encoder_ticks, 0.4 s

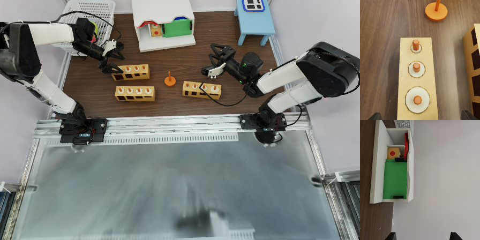R joints 42 77 8 68 3 -89, 264 -176 170, 78 63 -2, 1 1 100, 49. L joints -10 93 55 -43 44 75, 275 238 91, 0 -70 -71, -100 -3 2, 75. Camera -291 -23 746, 39 -1 -92, -3 -100 0
2525,2919,2139,2822,2080,1034,49,1940,3105,2677,1561,2544,2896,75

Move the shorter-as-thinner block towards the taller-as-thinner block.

2525,2919,2139,2822,2080,1034,50,1944,3131,2660,1599,2540,2903,76
